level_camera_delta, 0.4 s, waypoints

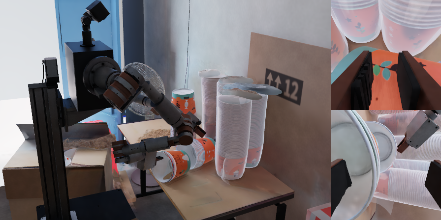R -21 817 1630, 63 20 75, 16 -98 14, 71. L 210 816 1838, 75 58 -32, -38 -1 -93, 20. Camera 992, 0 34 94, 100 0 0

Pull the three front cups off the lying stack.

R516475467499484483501 L462477503490516486552
